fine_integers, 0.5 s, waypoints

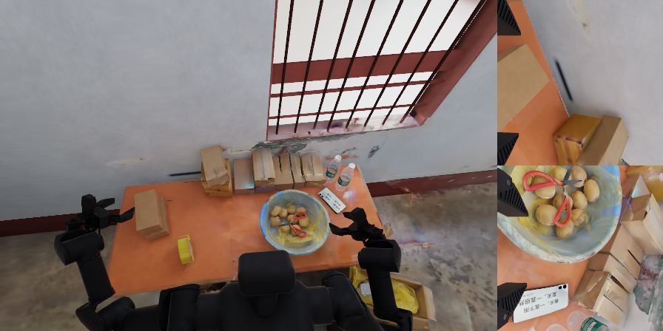R 372 -395 166, 62 31 -72, 51 -86 6, 83. L 479 564 267, 70 -38 -60, -46 -89 2, 108. Camera -80 41 1336, 56 -3 -83, -7 -100 -1
37192,-39456,16597,-26817,-7660,-11050,8343,47911,56382,26709,25510,-6126,12624,10780

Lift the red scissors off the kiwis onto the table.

35738,-24372,9245,-26576,-13995,-4224,6594,47911,56382,26709,25510,-6126,12624,10780
